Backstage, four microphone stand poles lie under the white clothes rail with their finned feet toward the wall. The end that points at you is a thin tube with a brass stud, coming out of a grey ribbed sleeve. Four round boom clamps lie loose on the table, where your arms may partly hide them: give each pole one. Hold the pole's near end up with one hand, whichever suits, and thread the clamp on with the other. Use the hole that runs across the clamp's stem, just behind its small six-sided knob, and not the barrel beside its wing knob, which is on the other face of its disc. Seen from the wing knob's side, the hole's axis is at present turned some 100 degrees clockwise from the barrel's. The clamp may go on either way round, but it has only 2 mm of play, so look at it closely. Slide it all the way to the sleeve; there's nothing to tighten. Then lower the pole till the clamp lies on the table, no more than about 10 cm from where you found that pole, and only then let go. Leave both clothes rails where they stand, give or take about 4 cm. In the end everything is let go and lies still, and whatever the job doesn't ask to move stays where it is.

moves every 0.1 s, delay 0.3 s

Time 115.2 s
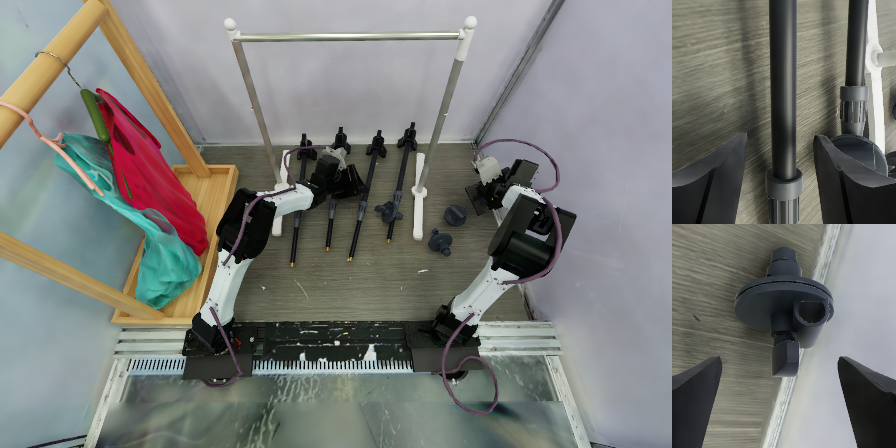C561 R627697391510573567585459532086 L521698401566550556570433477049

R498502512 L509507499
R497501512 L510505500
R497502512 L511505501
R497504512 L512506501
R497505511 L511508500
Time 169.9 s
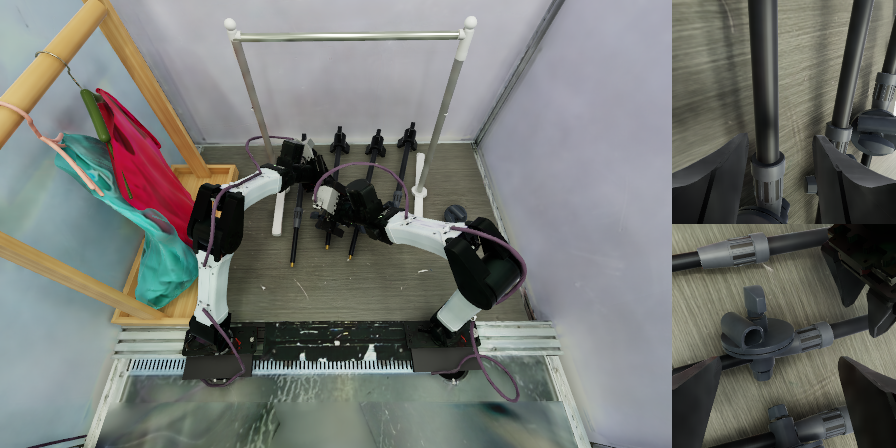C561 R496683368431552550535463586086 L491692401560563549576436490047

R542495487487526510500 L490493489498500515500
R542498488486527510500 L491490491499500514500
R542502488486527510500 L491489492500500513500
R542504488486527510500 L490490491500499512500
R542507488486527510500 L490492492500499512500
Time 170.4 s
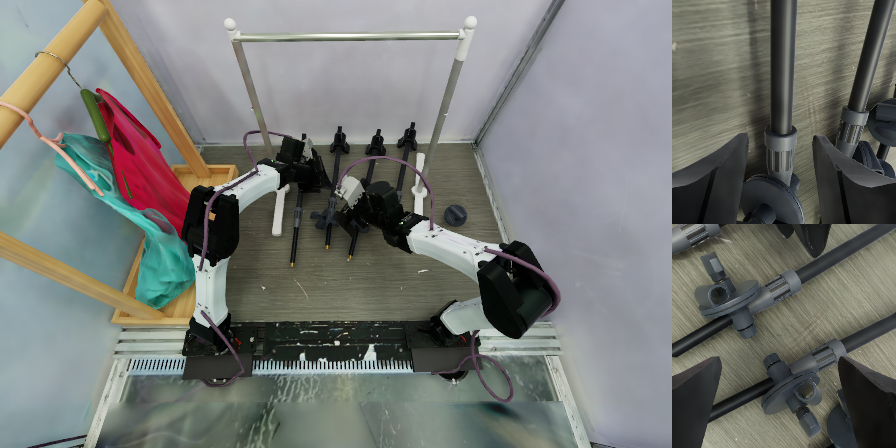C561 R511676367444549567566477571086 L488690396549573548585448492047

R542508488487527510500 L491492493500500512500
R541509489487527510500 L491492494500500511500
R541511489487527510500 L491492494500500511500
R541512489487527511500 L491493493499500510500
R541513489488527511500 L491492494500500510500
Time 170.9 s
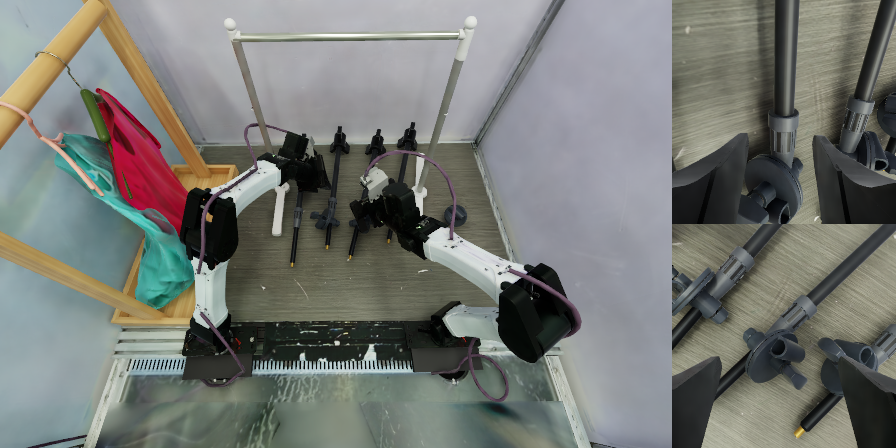C561 R524673367460549577585490551086 L486687394542577547589455493047

R541515489488527511500 L491493494500500509500
R540515489488526511500 L491494494500500509500
R540516490488526511500 L491495494500500509500
R540518489488526511500 L491495495500500509500
R539519489488527511500 L490496495500500510500
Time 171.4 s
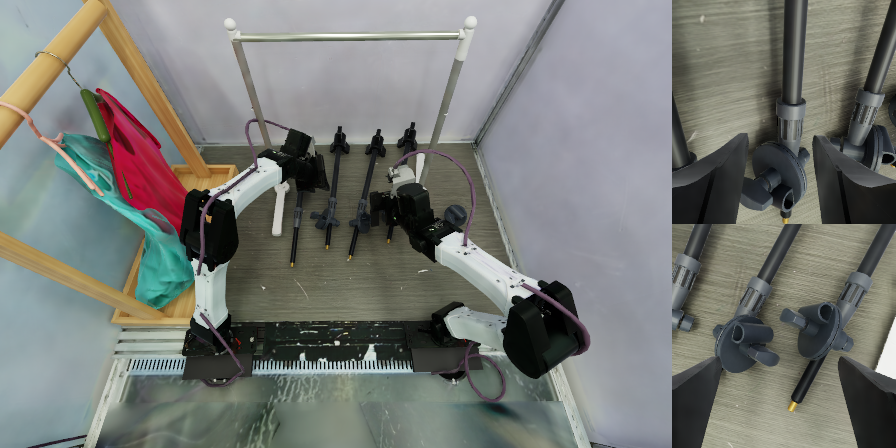C561 R537674367479551583597504522086 L484685392536581547592462494047

R539519489488527511500 L489496495500500510500
R538520489488527511500 L488497495500500510500
R538519490488526511500 L487499494499500510500
R537519491488526511500 L486500494499500510500
R537519492488526511500 L485501494499500510500
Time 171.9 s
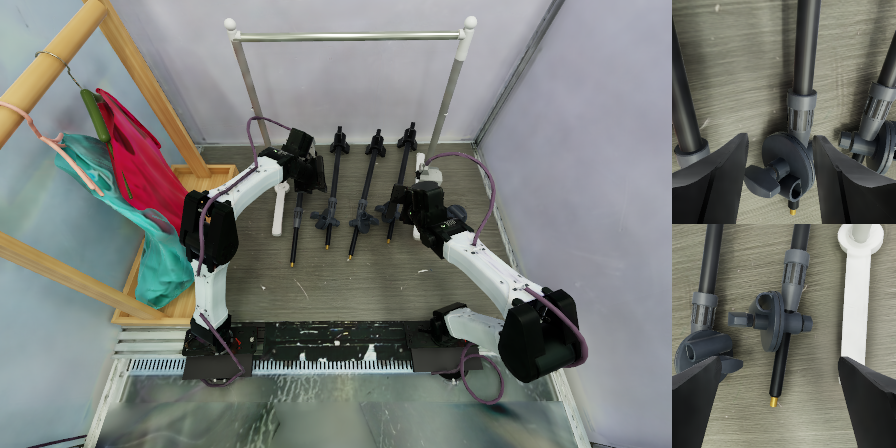C561 R552676368499556583598517490086 L482685390530584546595469495047

R535518494489526512500 L484502494500500510500
R535514496491527512500 L483503493500500510500
R535512497492527512500 L481506492499500511500
R535512497491527512500 L479512489498500512500
R535513497491527512500 L477517488496500513500
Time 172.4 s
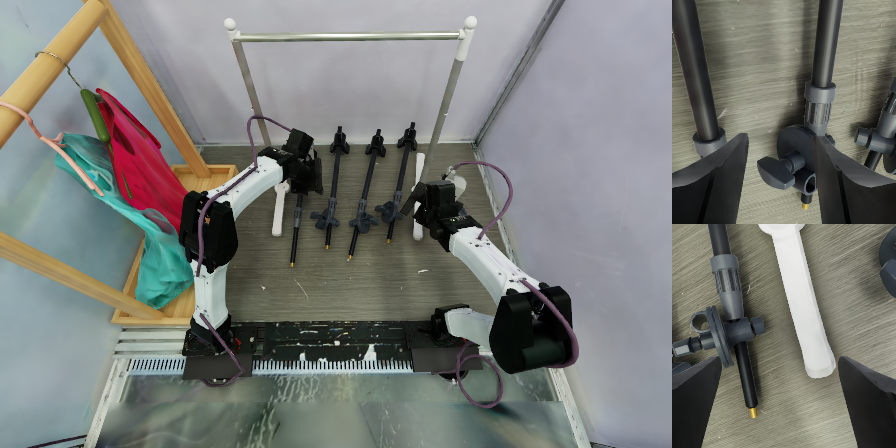C561 R566682368516565574587525459086 L479685389524585546597475495047

R535514497491527512500 L475521487496500514500
R532514496491525511500 L474520488496500514500
R529513495492523510500 L474518489497499513500
R523510494492519509500 L476515490497499512500
R514507493494513507500 L481510493498500510500
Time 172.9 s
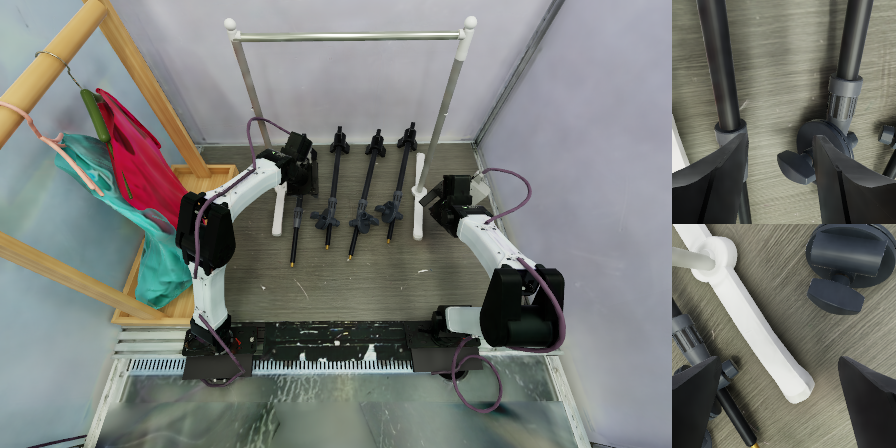C561 R581687370530573562566531431086 L474689386516588545599484496047

R511506492494511506500 L482508494499500509500
R510506492494510505500 L483509494498500509500
R510506493494510505500 L483510493498500509500
R510506493494510505500 L484509495498499508500
R510506492494509505500 L483510494498499508500
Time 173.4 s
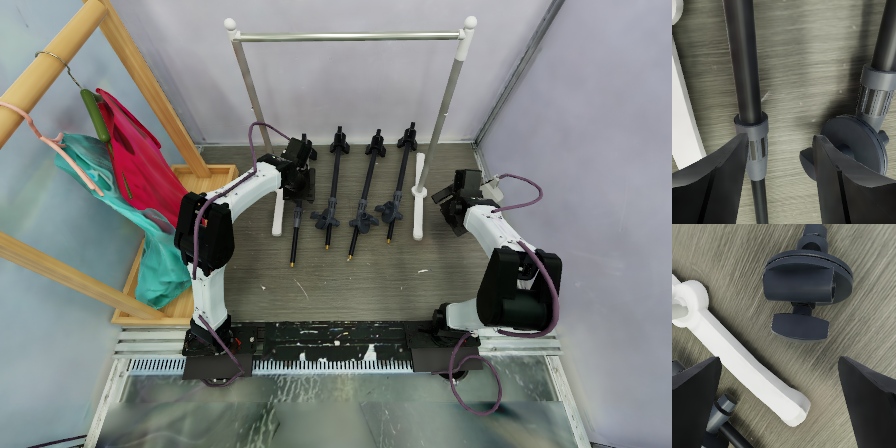C561 R587689371535577554552532421086 L470692384510590543600491496047

R509506492494509505500 L483510495498499508500
R509506493494509504500 L483509495498499508500
R506505492495507504500 L485507497499500507500
R504504491495505503500 L486506498499500506500
R501502491495504503500 L488505498499500506500
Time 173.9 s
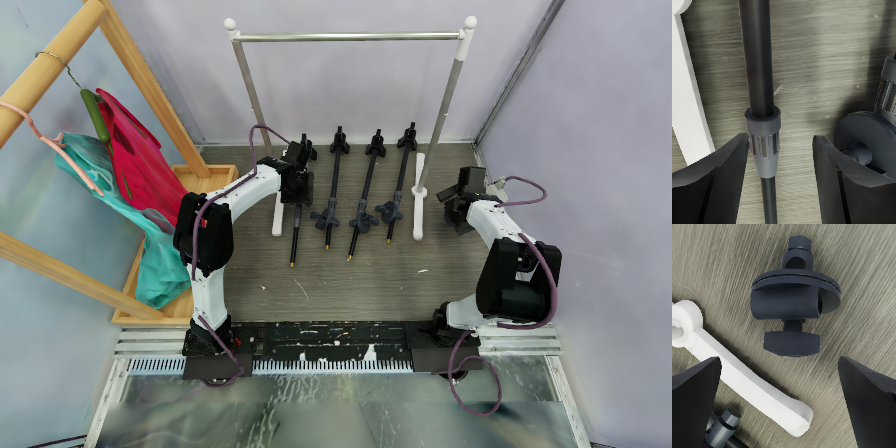C561 R591690372537579549544532416086 L468694382506590542600495496047

R500502491495503503500 L489503500500499505500
R500502491496503502500 L489503500500499505500
R500503491496502502500 L489503500500499505500
R500503492496502502500 L491503499499499504500
R500502493496501502500 L493502499499499503500
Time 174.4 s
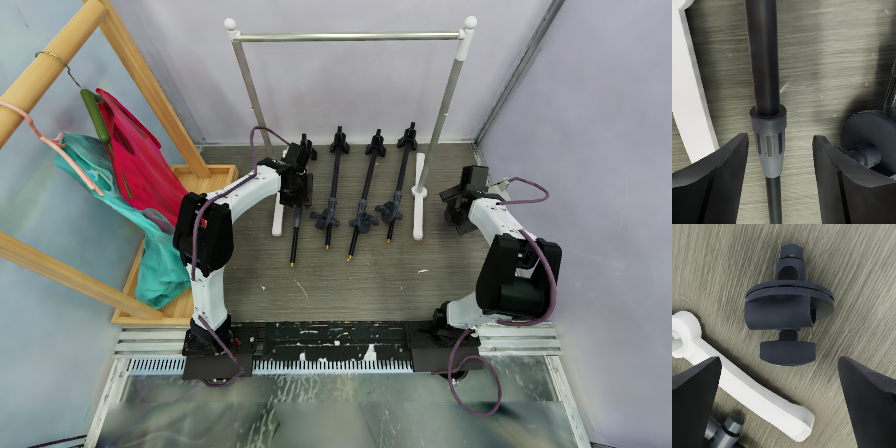C561 R592691371537580547541531414086 L467695382504591542600497496047

R499501496 L494502499
R499501498 L496502499
R499501499 L497502498
L499502498
L501501498
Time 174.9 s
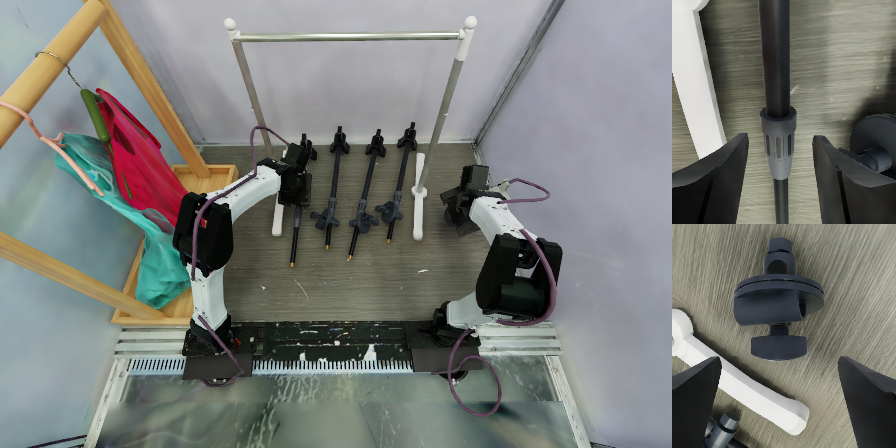C561 R592691370537582543539529413086 L465695382502591542600500497047

R499500502
R499500502
R499500502
R499499502 L502500501
R499499502 L502500501
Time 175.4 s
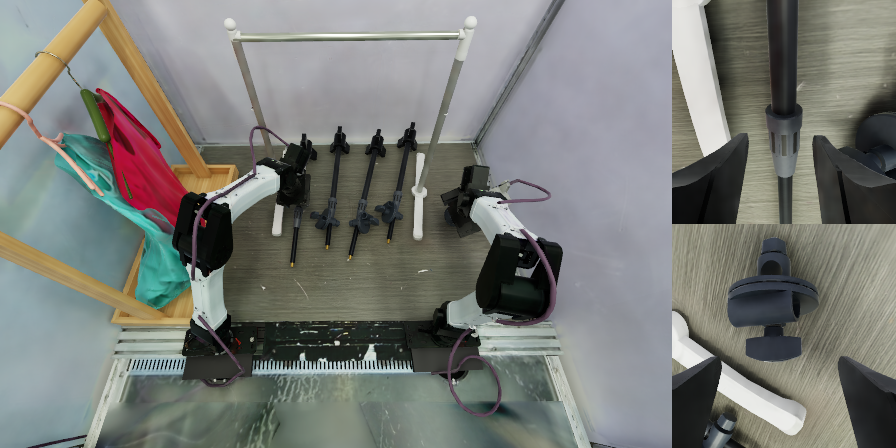C561 R593691369537583543539528412086 L464695381501591541600501497047

R500499502 L502500501
L502500501
L502500501
hold
hold
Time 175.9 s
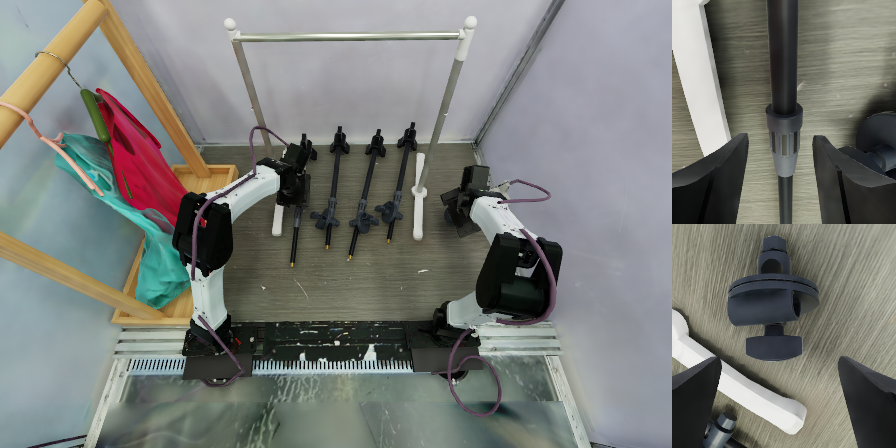C561 R592691369536583543539529412086 L464695382501591541600501497047

hold
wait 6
R502503502501500499500 L501505502
R504506504 L501509505
R507512508501501499500 L502516508
R509519510 L502522512
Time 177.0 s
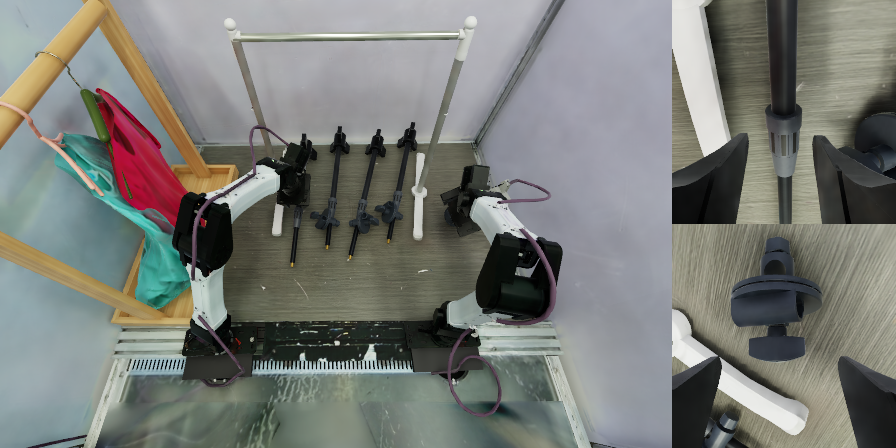C561 R592691370536582544539529413086 L465695382501591542600500497047

R510521510 L502525514
R509519509 L501523514
R507514508 L501518514
R503508505 L500511512
R502508504 L499509512
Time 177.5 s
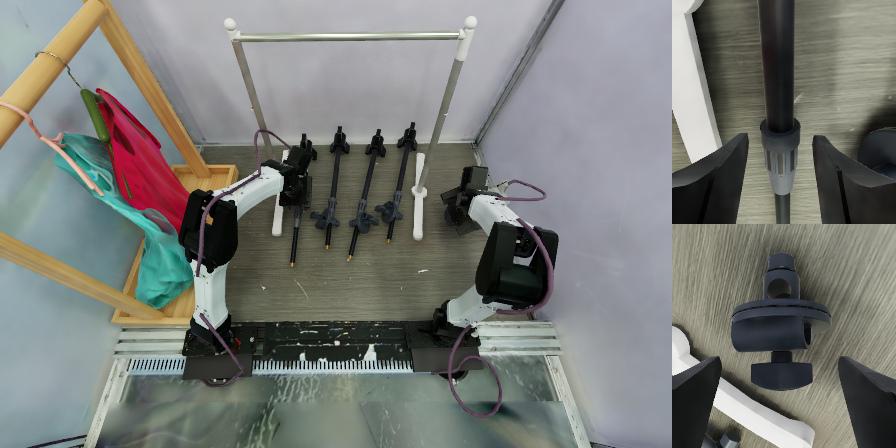C561 R595697374537582543538529412086 L465701383500592540600501497047

R502508502 L499509511
R502510502 L499511511
R502511501 L498513510
R502511501 L498513509
R502509501 L498511509
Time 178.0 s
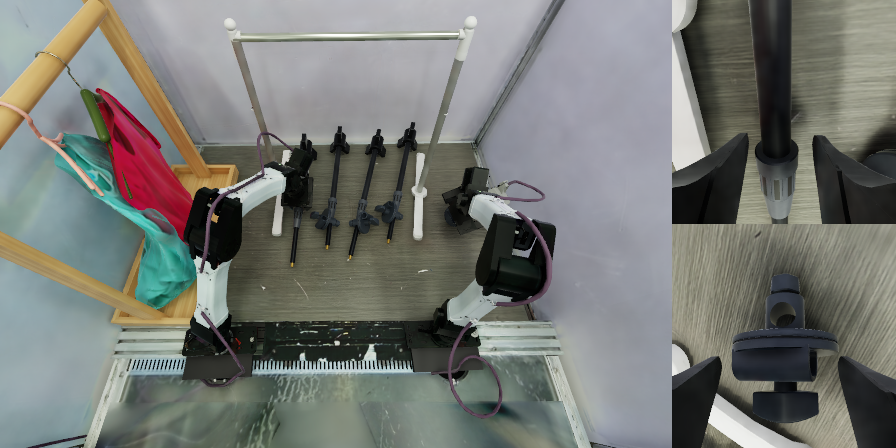C561 R597700376538581544538530412086 L466704386501591541600500497047

R501507499 L498508508
R500505498 L498505507
R499503498 L498504506
R498503497 L498504505
R498504497 L498504504
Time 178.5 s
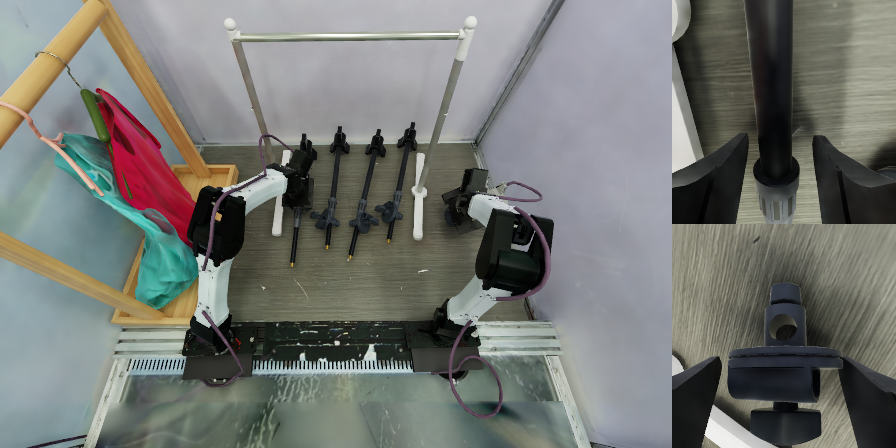C561 R598702377538581544538530412086 L466707387501591540600501497047

R498504496 L499503502
R498504496 L500502500
R498504496
R498504496
R498503496
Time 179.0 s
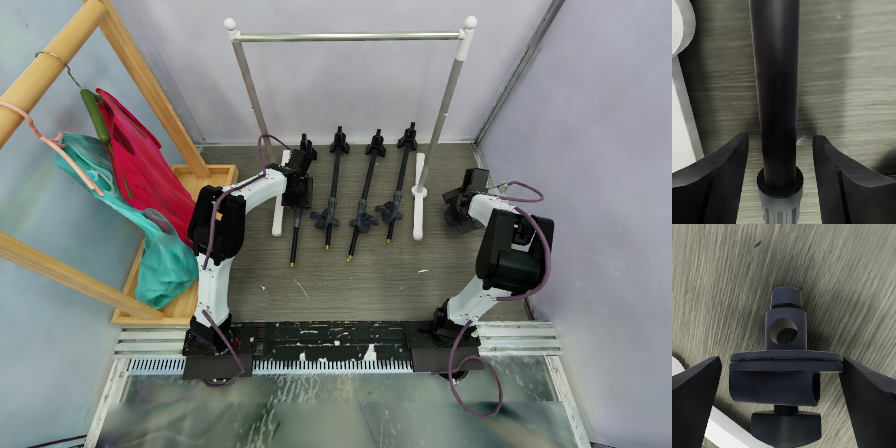C561 R599702378538581545538531413086 L465708388501591542600500497047

R499502497
hold
hold
hold
hold
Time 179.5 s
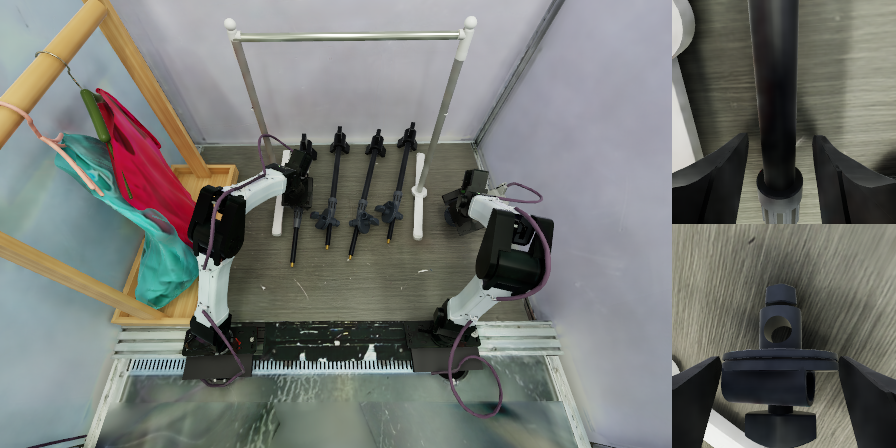C561 R598703377538582544538530412086 L465708389501591542600500497047

R500500500500500499460 L500501499500500500460
R500500500501500499460 L500501499500500500460
R500500500500500499460 L500501499500500500464
R500500500500500499460 L500502496498500500482
R499500499500500499460 L500502496498500500481
R499500499500500499460 L500502496498500500481
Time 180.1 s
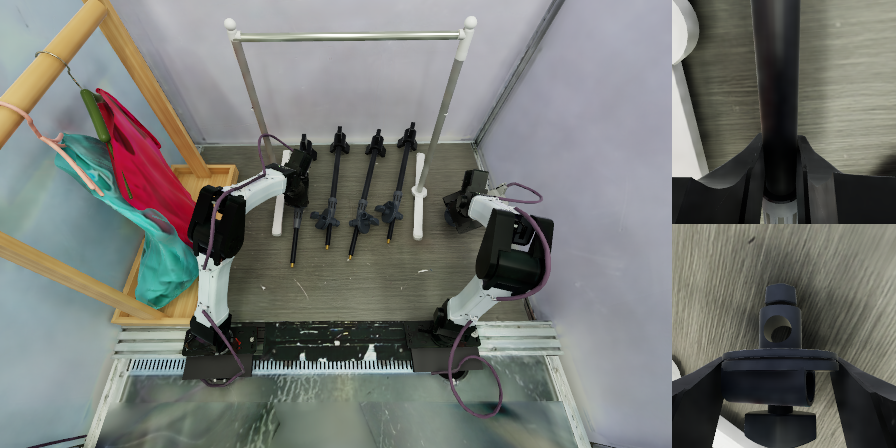C561 R598703377538581545538530413074 L465707389501590543600500497020

R498492498500498498490 L499499496497500500490
R497484497499496497490 L499495495495500501490
R492477493499489494490 L499493495494501501490
R488471492500483490490 L499491495494501501490
R485467492502479487490 L499490495494500500490
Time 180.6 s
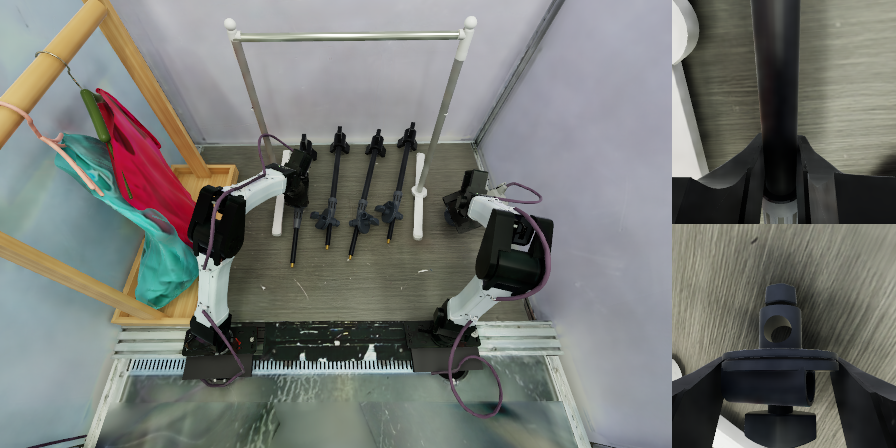C561 R598703377537581545540530413074 L465707389501590543600500497020

R483467493503477485490 L499488495494500500490
R483471493502476485490 L499488494494500500490
R484473492501476484490 L499488494494501500490
R484474493502476483490 L499488494494501500490
R483474492502476483490 L499487494494501500490
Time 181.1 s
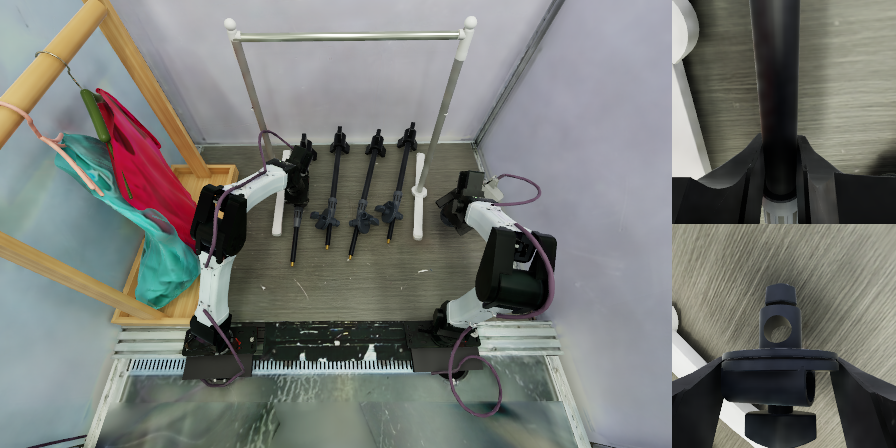C561 R590695372534578553563523426074 L465706389500592538600501497020

R482475492502477483490 L499487493494500500490
R482476493502477483490 L499487493494500500490
R481478492502478483490 L499486493494500500490
R481480490502478482490 L499485494494501500490
R480481489502478482490 L499485493494501500490
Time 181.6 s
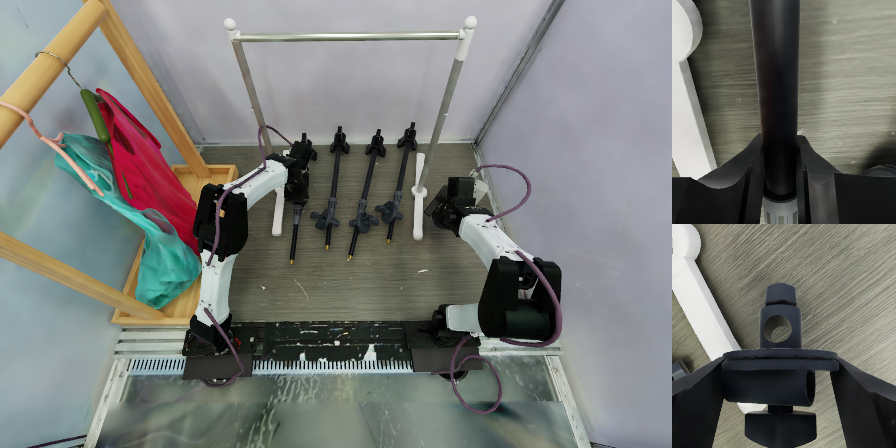C561 R581689367528572563586511450074 L465704389500594535600501497020

R480481489502478482490 L499485493494501500490
R479482490502479482490 L499485493494500500490
R479484490502479482490 L499485494494500500490
R478485489503480483490 L499485494494500500490
R478486488503480483490 L499485494494501500490
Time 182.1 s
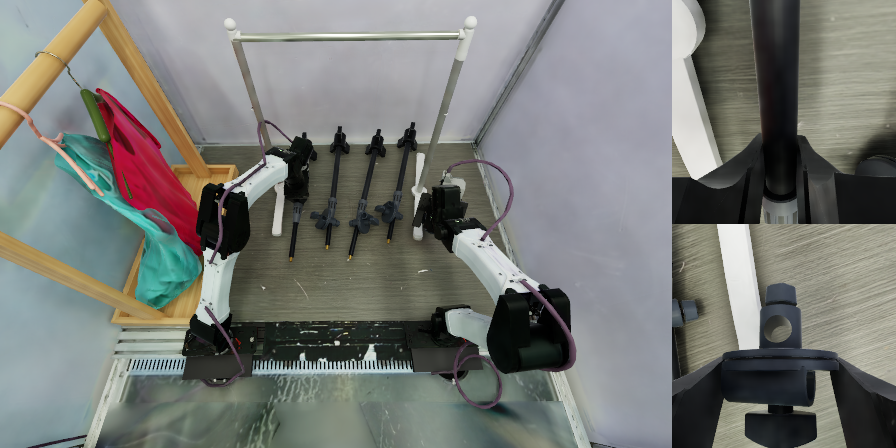C561 R571685361519568571598494479074 L465701389500595531600501497020

R477486488503480483490 L499487493495501500490
R477486489504480482490 L498489493496501500490
R476487489504481482490 L498491493
R477488489504481482490 L499491493
R476489489504482483490 L499491493
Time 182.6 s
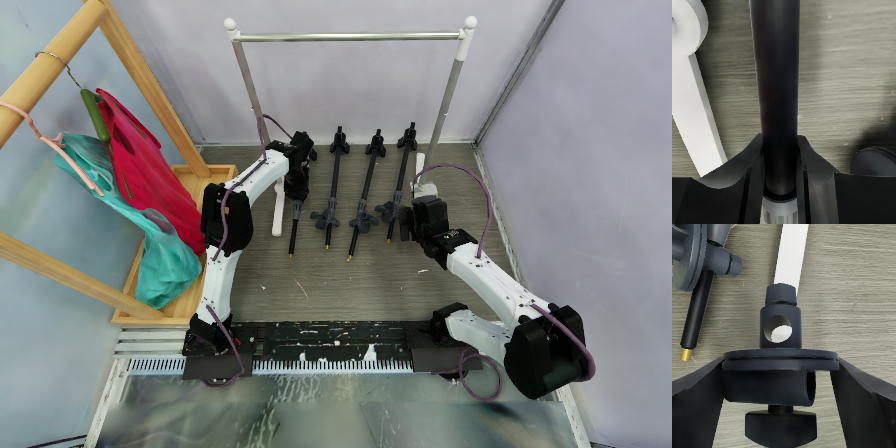C561 R559683355508564576596475510074 L466699390500596527600501498020

R477489489505482483490 L499491493
R476490489505482483490 L499492494
R475490489505482483490 L499494496
R475489490506483483490 L499496498
R474490490506483483490 L500497500
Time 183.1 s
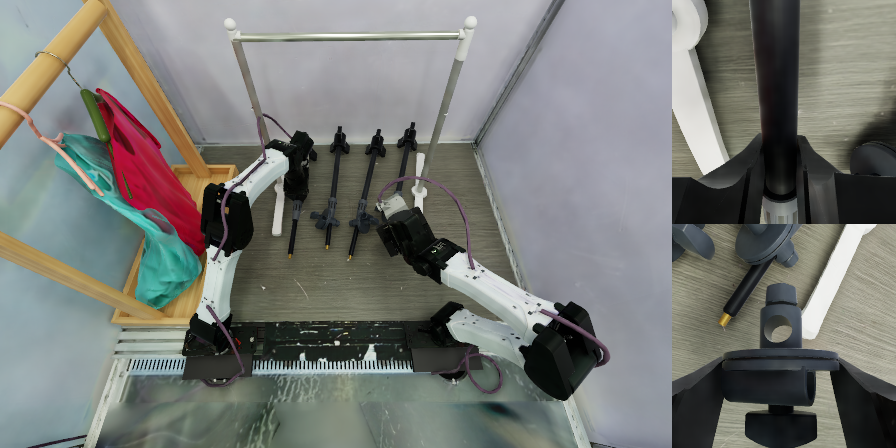C561 R546682348497563578582457538074 L465698389500597525600501497020

R473492491506483483490 L500497500
R473492492506483483490 L500497500
R471491492506483484490 L500497501
R469489493507483485490 L500497501
R467487494508482486490 L500498501
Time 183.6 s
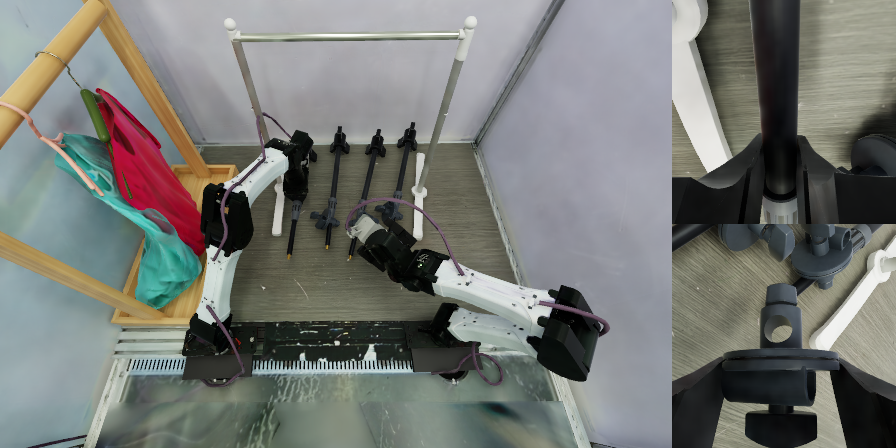C561 R534683341486562577557441557074 L465698388500597524600501497020

R464484495508482487490 L500498501
R461481497509482488490 L500498501
R458480497509482490490 L500498501
R457480497509481490490 L500498501
R457481497509481491490 L500498501
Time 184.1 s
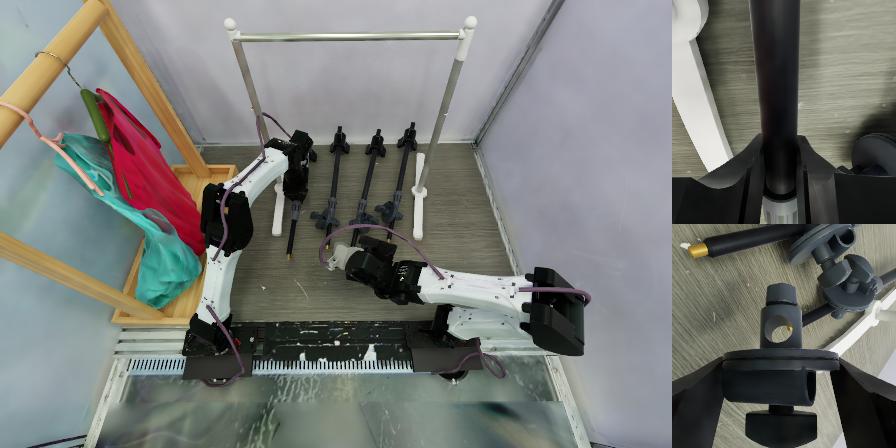C561 R523686334479565573523431568074 L465698388500597524600501497020

R455481497509480491490 L500498501
R454482496509480491490 L501498501
R453482495508479491490 L500498501
R452483494508479492490 L500498501
R452483494507478492490
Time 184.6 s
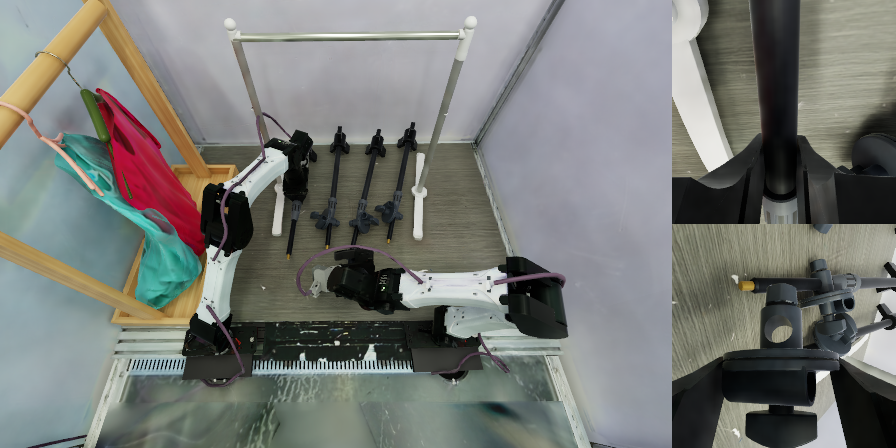C561 R511687329471566569490426567074 L465698388500597524600501497020

R450485493506477492490
R450486492504477492490
R449486492504476492490
R449486491503476492490
R450486491503475492490
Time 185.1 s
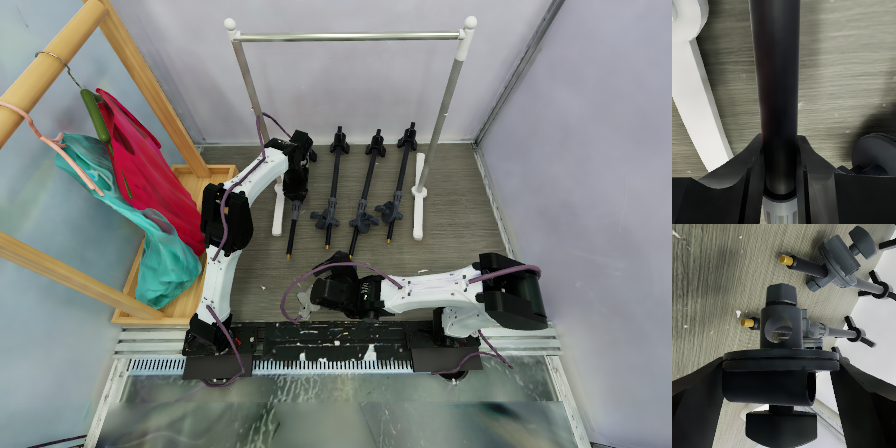C561 R499687325465568564459427555074 L465698388500597524600501497020

R460487493502481496490
R463487494501482496490
R466488494501484497490
R464487494501484497490
R471488495501488499490
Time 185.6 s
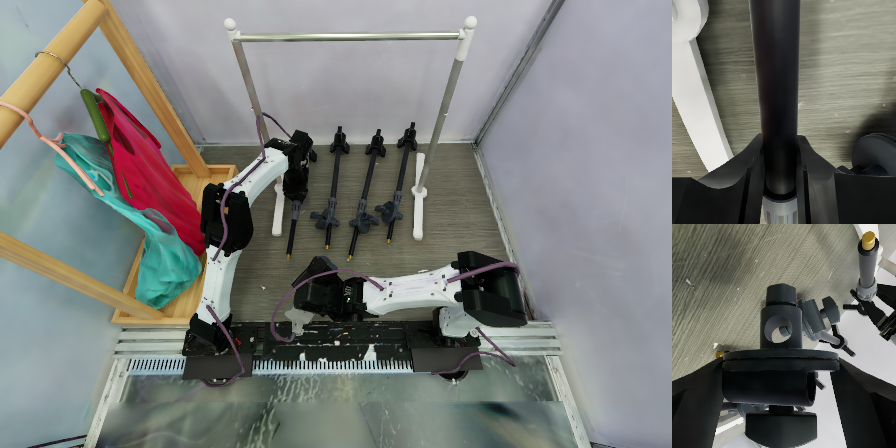C561 R487687322460573556437434540074 L465698388500597524600501497020

R475489496500489499490
R478489496500491499490
R477488497500491499490
R477488497500492500490
R479489497500492500490
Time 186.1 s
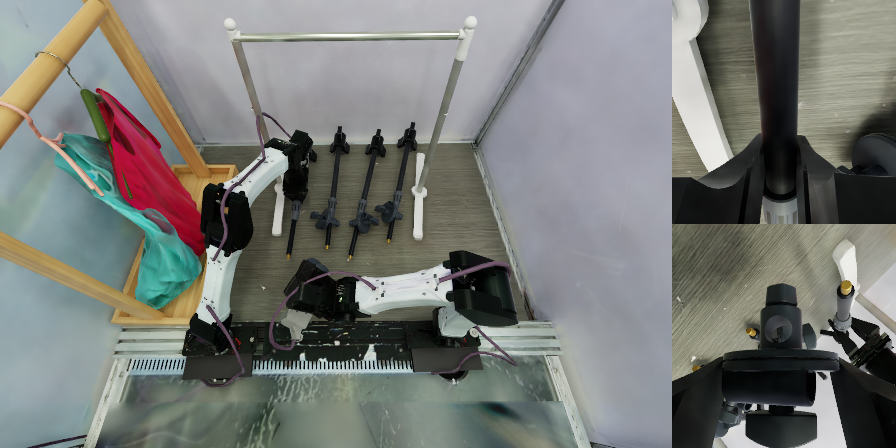C561 R481686320457575550427438530074 L465698388500597524600501497020

R479489497500492499490
R481489497499493500490
R483489498499495501490
R486489499499497502490
R488490500499498503490
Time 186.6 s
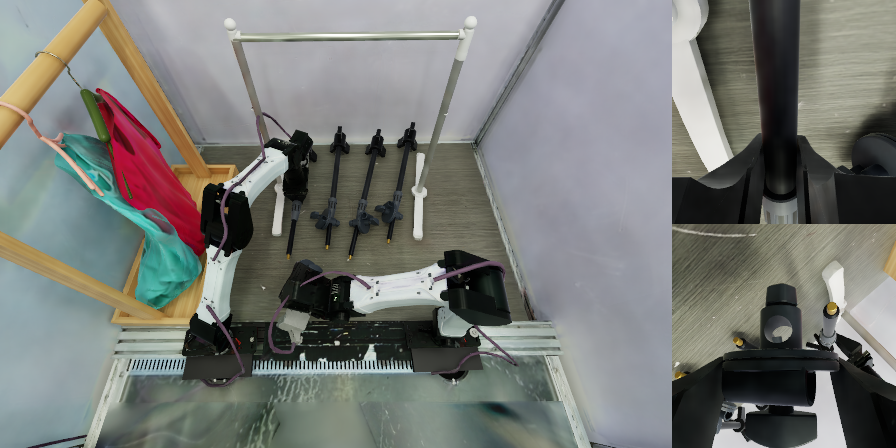C561 R477686319456577546422442523074 L465698388500597524600501497020

R489489500499499503490
R489489501499500504490
R490490501500500504490
R494494501
R498499501
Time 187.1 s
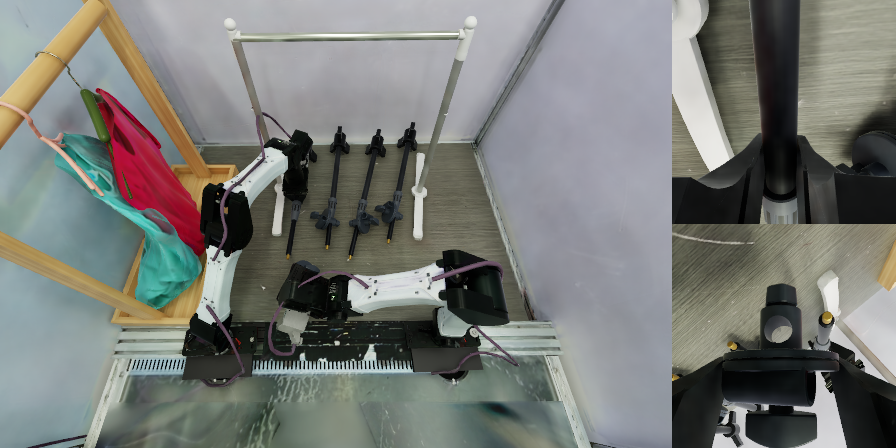C561 R475685318455577544421442521074 L465697388500597524600501497020

R498499501
R498499501
R498499501
R498498501
R498498501
R498498501
